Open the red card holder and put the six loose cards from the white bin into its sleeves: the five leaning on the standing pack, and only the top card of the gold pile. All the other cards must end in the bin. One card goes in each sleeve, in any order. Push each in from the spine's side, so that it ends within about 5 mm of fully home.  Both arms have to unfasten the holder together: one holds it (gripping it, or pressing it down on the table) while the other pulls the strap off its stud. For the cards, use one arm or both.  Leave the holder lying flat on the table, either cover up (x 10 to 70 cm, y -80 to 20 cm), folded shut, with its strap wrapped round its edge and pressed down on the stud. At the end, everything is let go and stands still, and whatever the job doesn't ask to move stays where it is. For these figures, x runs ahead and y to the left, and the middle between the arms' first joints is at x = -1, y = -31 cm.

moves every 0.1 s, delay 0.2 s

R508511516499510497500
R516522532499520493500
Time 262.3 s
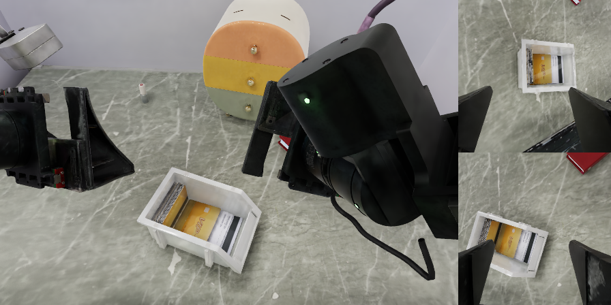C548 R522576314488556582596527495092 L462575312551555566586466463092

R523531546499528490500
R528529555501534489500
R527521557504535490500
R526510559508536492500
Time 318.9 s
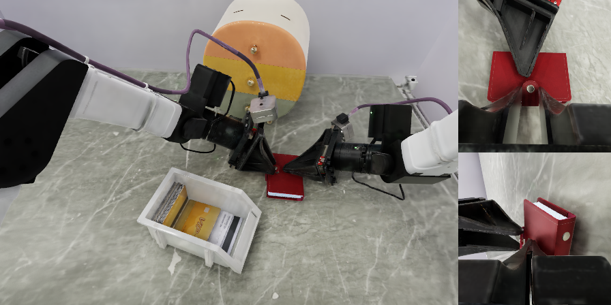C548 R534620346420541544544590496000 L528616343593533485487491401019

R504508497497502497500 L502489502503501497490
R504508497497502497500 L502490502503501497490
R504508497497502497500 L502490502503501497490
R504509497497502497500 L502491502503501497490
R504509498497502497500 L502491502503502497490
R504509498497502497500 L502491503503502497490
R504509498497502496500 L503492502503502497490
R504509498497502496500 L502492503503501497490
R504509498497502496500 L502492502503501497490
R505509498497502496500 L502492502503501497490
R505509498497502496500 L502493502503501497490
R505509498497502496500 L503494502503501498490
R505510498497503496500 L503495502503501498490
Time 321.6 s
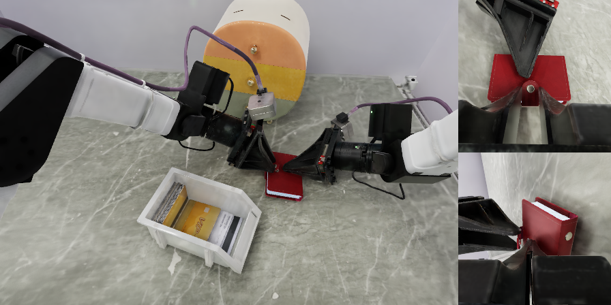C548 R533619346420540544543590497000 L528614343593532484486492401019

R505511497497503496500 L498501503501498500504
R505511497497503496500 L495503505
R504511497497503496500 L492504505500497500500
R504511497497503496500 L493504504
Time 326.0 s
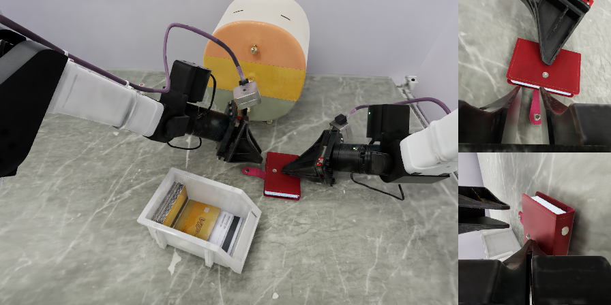C548 R533620345421544543546589494000 L521615350594533503510478403019

R528484503502503496500 L505489500472470496505
R528484506505502496500 L505491498472470496500
R528484509507501496500 L505494498471470496506
R529484511509500495500 L503496498471470496500
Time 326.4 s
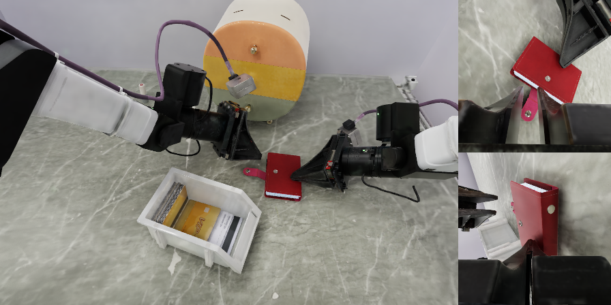C548 R539621340423550540548586485000 L520613351591536520536455418019

R530484513510500494500 L503497498472470496505
R531485514510501493500 L502500498472470497500
R525489514511501493500 L501504496474473497500
R516490516511500494500 L500507495476476498500
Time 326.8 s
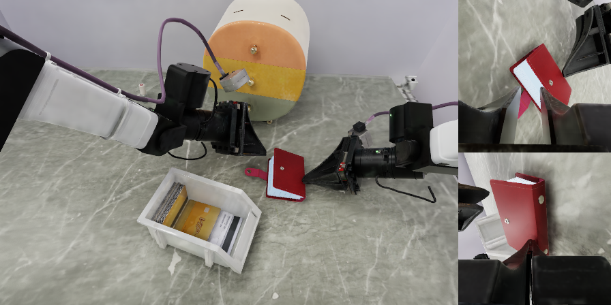C548 R545621339424553538550585483000 L521612352584541535554437444024

R507487520513499497500 L499510495478479499500
R504486523514499499500 L499513495479480499500
R502487525514500500500 L499512495480481499500
R500487525515500500500 L501511495481481499500
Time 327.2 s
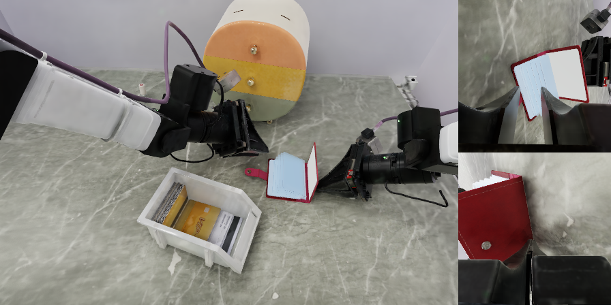C548 R549625336429560537556580480000 L520613352576548543562428470024

R498485526515500500500 L502507495486486499500
R496486525515500500500 L503504496491490499500
R495486525514500500500 L503500497496495499500
R494486523513500501500 L504498498498497499500
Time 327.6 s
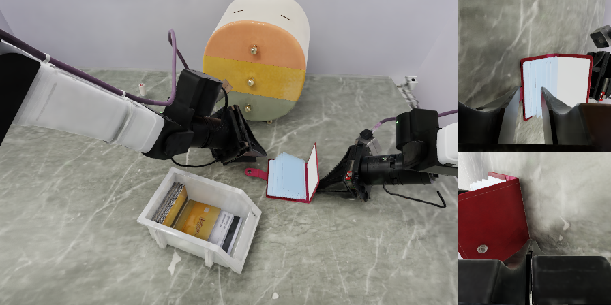C548 R548626337429559538557580482000 L520616351570555546566425490024

R493487523512500501500 L505498497
R493487522511501501500 L505497497
R493488521511501501500 L505497498
R492488520510501500500 L504497498
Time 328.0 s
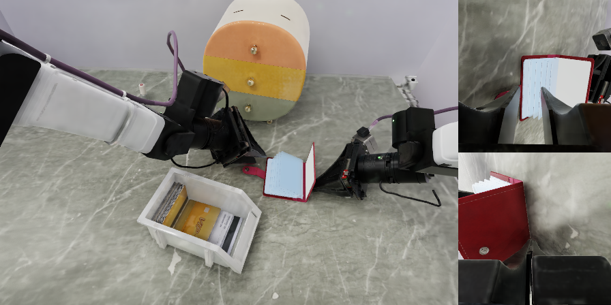C548 R547626338428558538557581484000 L520617351569556546566425493024

R494488519510501500500 L501497500
R496488519510501500500 L500497501
R498488518510501501500 L500497501
R499488517509501501500 L500497501
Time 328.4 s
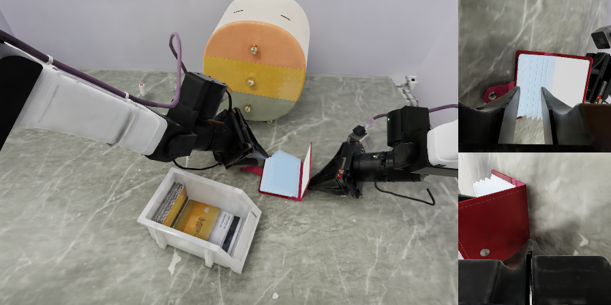C548 R545626339428558539557581484000 L521617350569556546566425494024

R499488517509501501500 L500498501
R499488517509501501500
R500488517509501500500
R500488516509501500500
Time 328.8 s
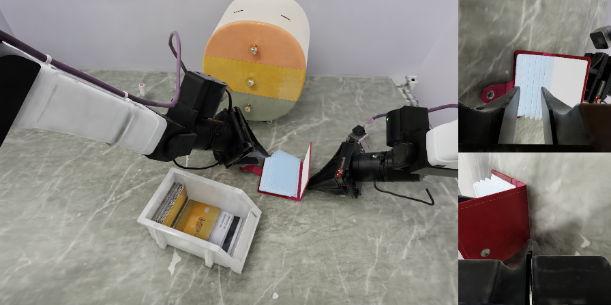C548 R545626339428558539557581484000 L521616350569556546565425494024

R501489514508500501500
R501489512507500501500
R500490508505500502500
R500491505503500502500
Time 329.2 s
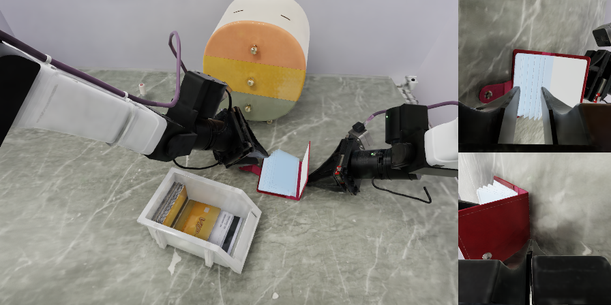C548 R545625342430557543558580487000 L521616350569556546565425494024

R499492503
R499493502
R499494501
R499494501
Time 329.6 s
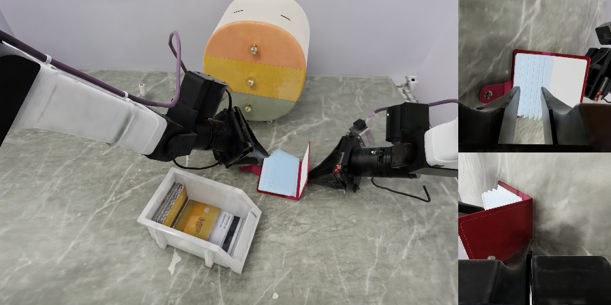C548 R545625343430556544558581488000 L521616350569556546565425494024

R500494501
R500495501
R500495502
R499495501
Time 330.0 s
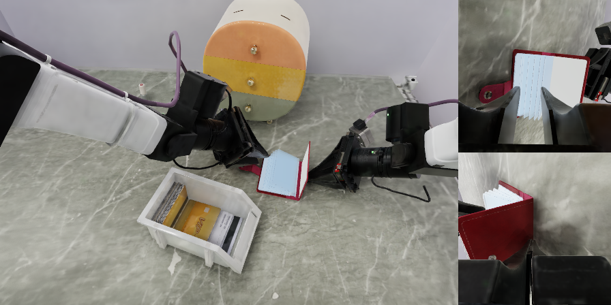C548 R545625343430556544557581488000 L521616350569556546565425494024

R499496501
R500497501
hold
hold
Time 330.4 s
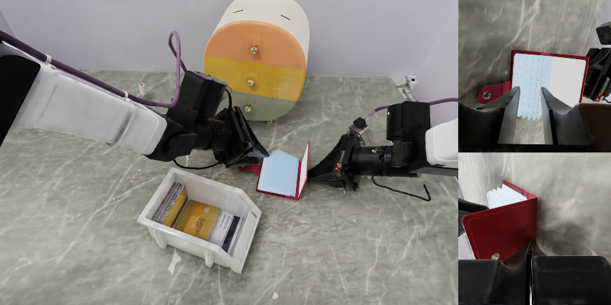C548 R545623343429555544557582490000 L521616351569556546565425493024

hold
R500502499
R500502499
hold
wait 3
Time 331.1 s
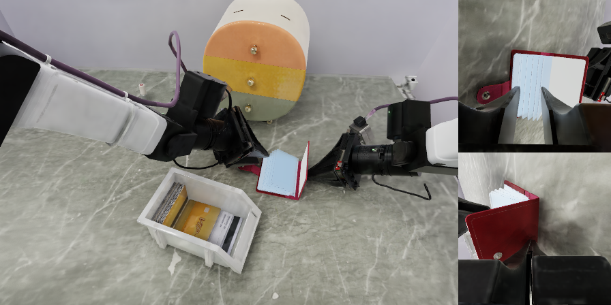C548 R545623343429555544557582490000 L521616351569556546565425493024

R508500498500504499500 L508494495501506500492
R516498495500508499500 L515487491501511500492
R525491489500509499500 L528485487501511500483
R533487483500508499500 L539487482499509501489
R529489484499505499500 L536497479497506502494
R526489476498502499514 L534509478495504503496
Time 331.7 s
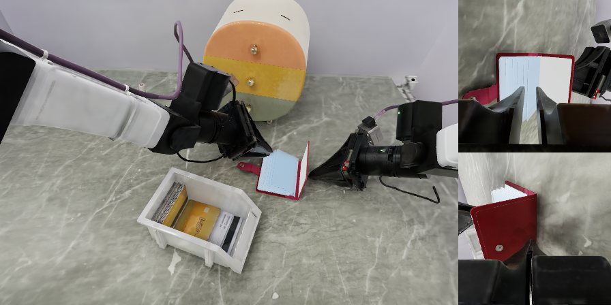C548 R551619343432554550556582487000 L527609350574551544562423485002

R522489468497499500506 L528521484494500505500
R519488466497497500505 L523527490493498505500
R516485461497497499504 L524532493493497507500
R512485456496496499508 L525536491493497508500
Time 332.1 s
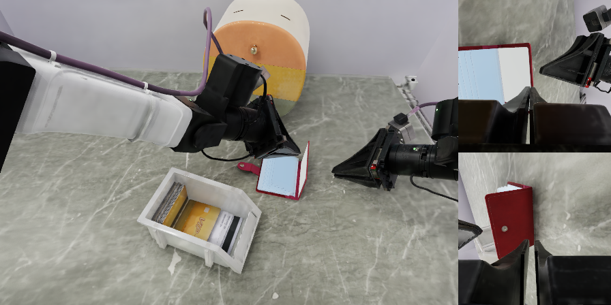C548 R560613339436554554556581485002 L539604345577549540560423479000

R508486457496496499506 L523535492494496509500
R507485455496496499508 L521538492495496510500
R506486452495496499508 L519542492495496512500
R504488455495496499506 L516542495495496512500
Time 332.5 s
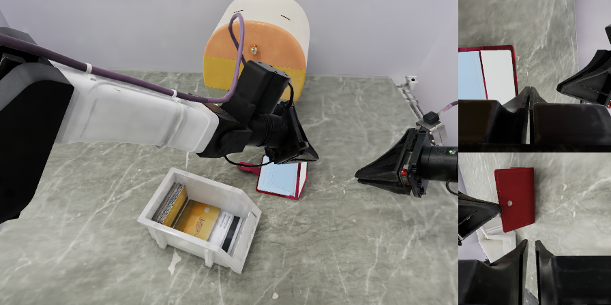C548 R566606330437556554559580486013 L547606342576551540562424479000

R500494466496496500500 L514547495496496514500
R496500478496496501500 L512552494496496516500
R495504487496496502500 L508551494497496515500
R496504491497497502500 L503550494497497514500
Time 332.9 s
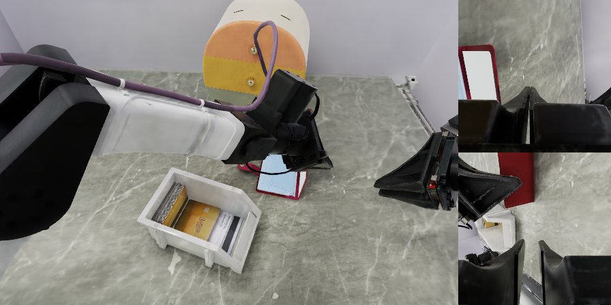C548 R568602321438559552561578485019 L554611341573555541566428479000

R497504494498498502500 L497550494497497513500
R497503496 L494554496496498513500
R498503497 L494542497496498511500
R498503498 L493532497497498509500
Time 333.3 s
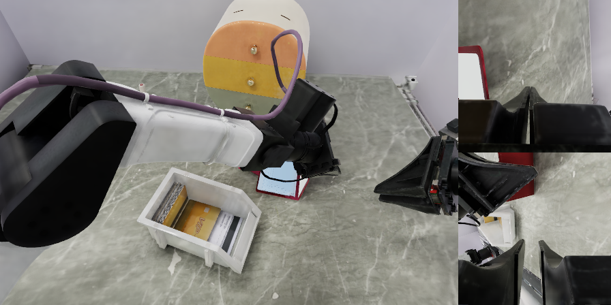C548 R567602319437559550561578485019 L558614340571557542569431478000

R484501495499501501506 L490527498497497509500
R470497493499502500506 L490523499498497508500
R458495490500504499505 L491518499498497507500
R468495494500504498500 L491518499498498507500
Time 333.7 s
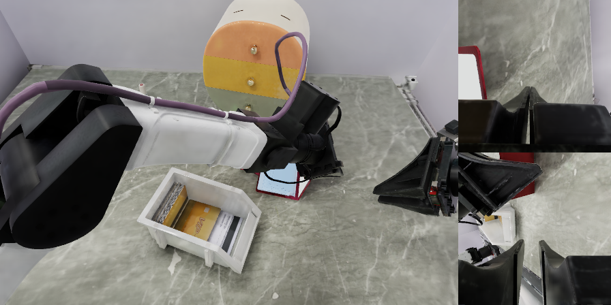C548 R564602318436558549560579485024 L559614340571557542569431478000

R472496498500508497506 L489511499497498507515
R473499501498510496506 L486504499496498507515
R464501497497511496500 L484497498495498507514
R474500500498509496500 L485500497495498507500
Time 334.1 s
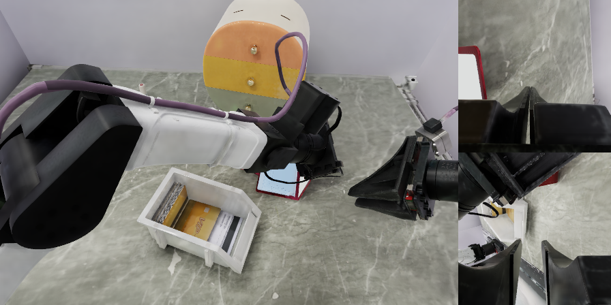C548 R551599314435558549560579487030 L559613339571557542569431478013

R477499504499512496505 L478491499495498503527
R476500506499514496505 L470483503496498500527
R466500502499513496500 L462479506495498497519
R475499503501512497500 L467487506496498498500
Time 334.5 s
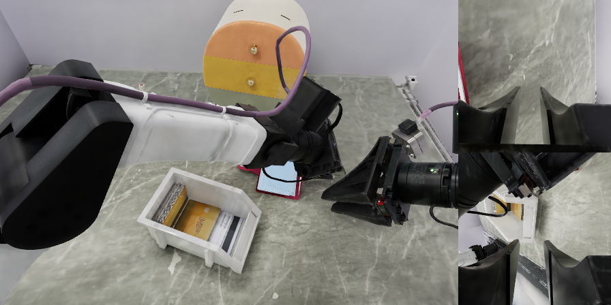C548 R540598311437561548562577485035 L556611338569560541571432479041

R479497508502515497506 L467490508496498496527
R477498510501517497506 L467492505496499494527
R468497506502515496505 L461492503495501492520
R475496508503514498500 L468497503495500494500
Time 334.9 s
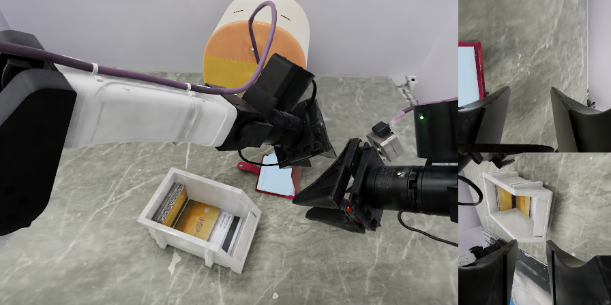C548 R529597308439563548564575483040 L546604341571557541568429482067

R477493514504516499506 L468495508497500495514
R474490519505518499506 L469493508498500496514
R464488517506516499500 L463494506498501498510
R470483517507514501500 L469496506
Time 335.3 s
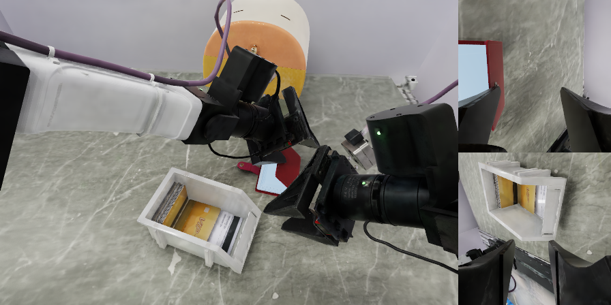C548 R519599305443567547567571479046 L536603344573556540565426485082

R471482524509515502500 L466498510499501499510
R470485527509515503500 L464502510499502500510
R463487527508514503500 L460507510498502500508
R458489525508511504500 L456509516
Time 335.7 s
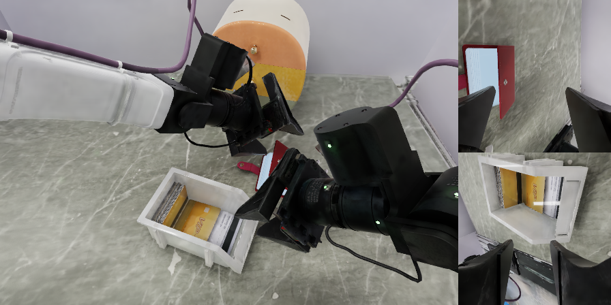C548 R509599304447570549569568477047 L527601348574554540564424485091

R458487529509512505500 L457509519
R460487530509511506500 L462509518
R458490530509511506500 L475508509499503501500
R460491529509510507500 L487509501498503501500
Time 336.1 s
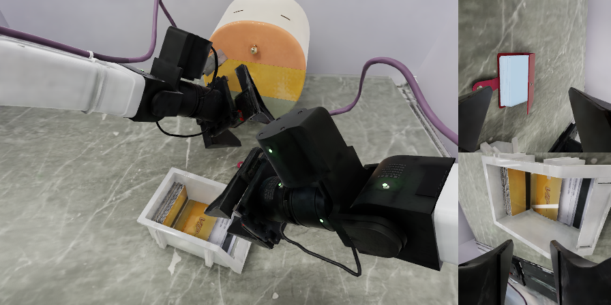C548 R497602306449571549571567476047 L514601356573554542564424486092

R463492527508510507500 L496510494497504501500
R473493524508509507500 L498510493496503501500
R481494522508509507500 L499510493496502501500
R486495521508508506500 L499510493496502501500
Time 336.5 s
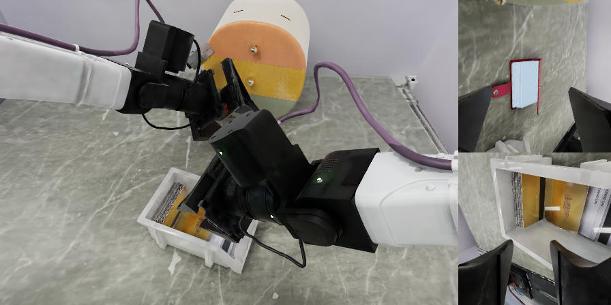C548 R487605310450571550570567476047 L511601358574553542563424484092

R489497519508508506500 L499510494496501501500
R491498517508508505500 L499510494496501501500
R493494516507508505500 L499510496497500502500
R495496514507508505500 L498509497497500501500
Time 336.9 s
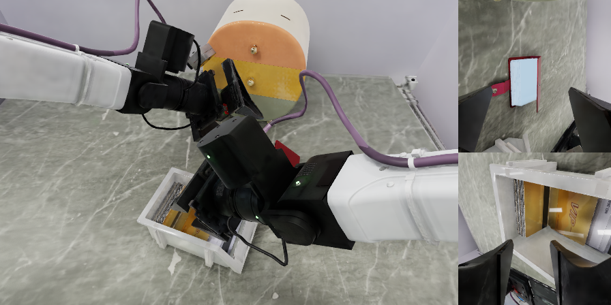C548 R485608312449570551569568476047 L511601357575553540563424484092

R496498513506507504500 L498508498
R496501513506507504500 L498507499
R498504512505507503500 L499506499
R499503511505507503500 L500504500
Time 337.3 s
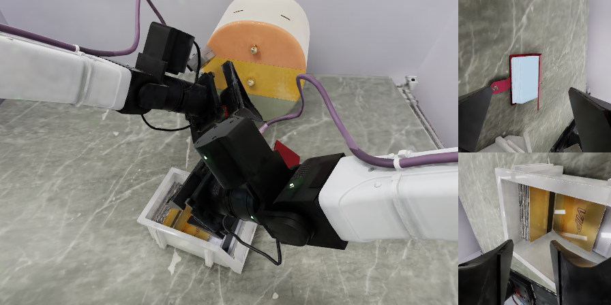C548 R483608313448568552568570477047 L510602356574554539563424485092

R500501510505507502500 L500503501
R501498510505507502500 L500503501
R501497510505507502500 L500503501
R501497509505507502500
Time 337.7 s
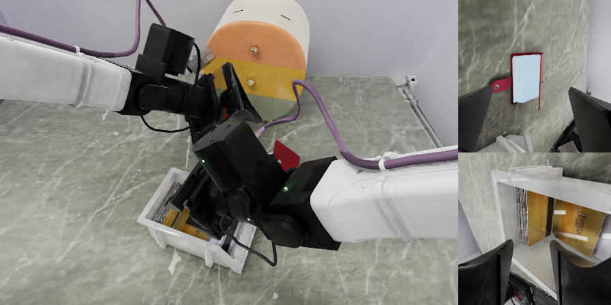C548 R483610314448568552568570477047 L510603356574555539563424485092

R501497509505507502500
R502498508504507502500
R502499507503506501500 L500498501
R502499506502504501500
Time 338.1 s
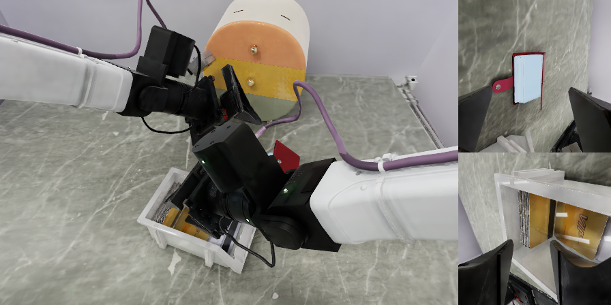C548 R483610315449566555566571477047 L510604356574555538564424486092

R501499504
hold
hold
R501502499
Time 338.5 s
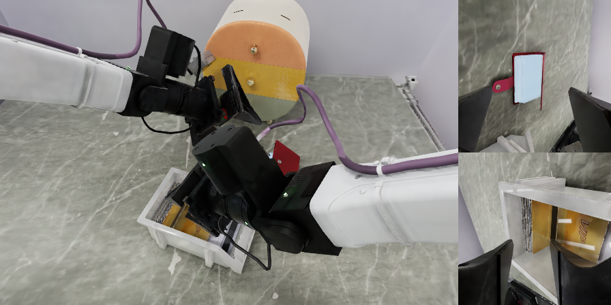C548 R483609316450564559564573476047 L510604356574555538564424486092

R501501498
R501501498
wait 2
R500502498
R500504498
R499505498498499499500
R498506498
R497505498
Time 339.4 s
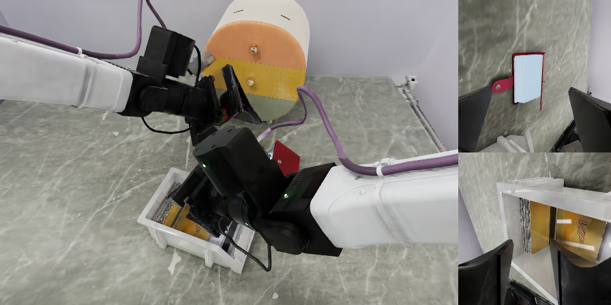C548 R484610316451564559565572475047 L510604356574555538564424486092

R497504498498498500500
R496503498
R496503498498498501500
R496502498498498501500
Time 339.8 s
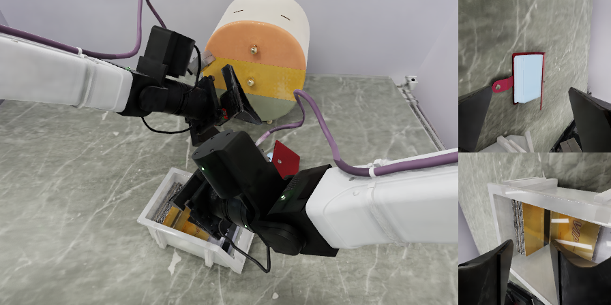C548 R484612316452566558566571474047 L510604356574555538564424486092

R495499498498498502500
R495498498
R495497499
R496497499
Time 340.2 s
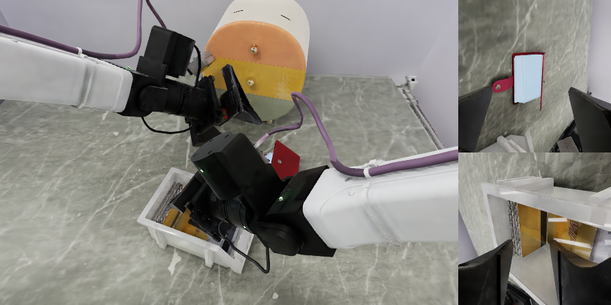C548 R484613316452567557566570474047 L510604356574555538564424486092

R496497500
R497497501
R498497502
R498497502
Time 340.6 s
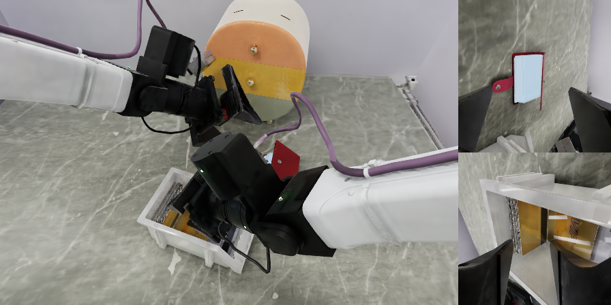C548 R483613315450567555566570474047 L510604356574555538564424486092

R498497502
R498497502
R499497502
R499497502
R499497502
R499497501
R499498501
hold
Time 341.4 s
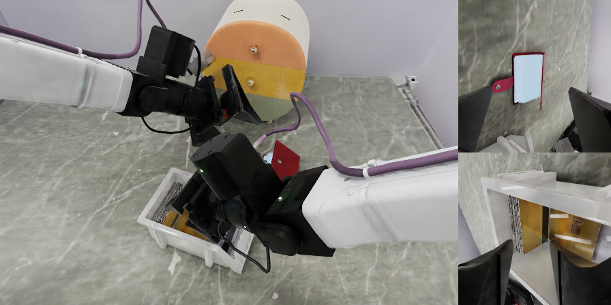C548 R483613315450567555566571474047 L510604356574555538564424486092

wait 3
R500501500
R500502500
R501503500500500499500
R501503501
R501503501
R501503500
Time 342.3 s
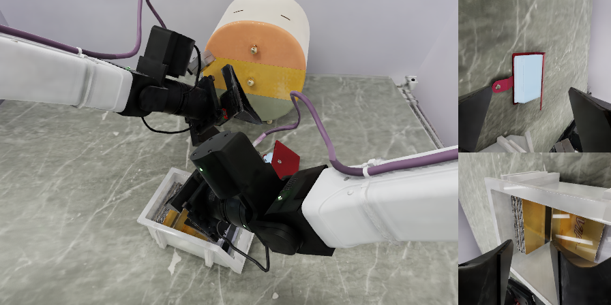C548 R482613315449566555565571474047 L510603356574555538564424486092

R501503500
R502503499
R502503500
R502503500
R502503500
R502502499
R501502499
hold
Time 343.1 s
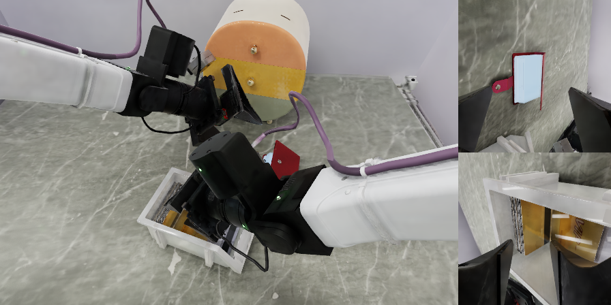C548 R482613315450566555566571474047 L510603356574555538564424486092

R502501500
R502501500
R502501500
hold
R501501500500500499487
R501501500500500499487
R501501500500500499490
hold
